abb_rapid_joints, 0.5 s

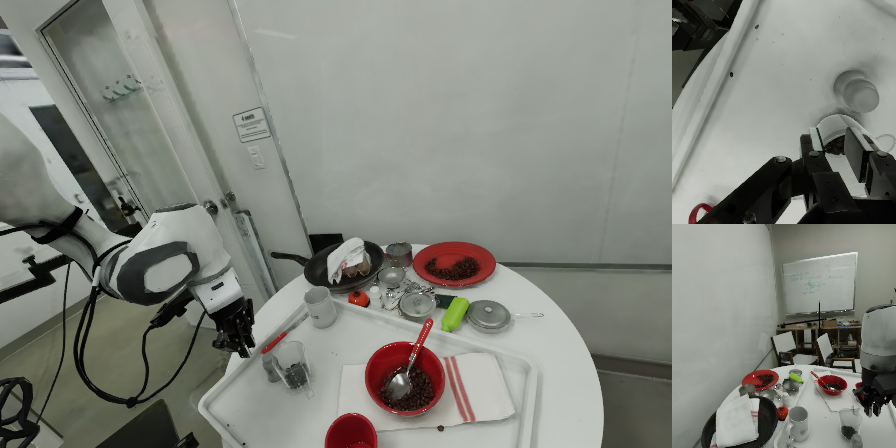R joints 14 2 1 -157 2 158 67, 380 100 165, -1 0 -100, 80 60 -1, 20. Camera 295 -426 597, 57 72 -39, 69 -68 -24
MoveAbsJ [13.8,1.9,1.0,-157.2,1.6,158.3,66.8], vmax, fine, tool0;
g_MoveTo 19.7;

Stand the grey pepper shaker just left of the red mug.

MoveAbsJ [17.2,14.4,0.9,-148.2,0.7,162.3,76.0], vmax, fine, tool0;
g_MoveTo 75.3;
